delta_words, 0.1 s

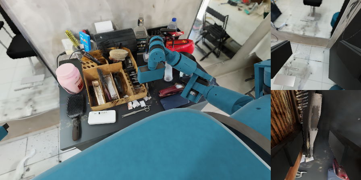R 93 621 484, -1 100 0, 95 1 30, 42. L -636 607 199, -37 64 67, 87 -1 49, 72. Base. Head -30 54. Camera 650, 2 81 59, 100 -2 0

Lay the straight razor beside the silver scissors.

R left 1 down 1 ccw 1 close 1 L right 0
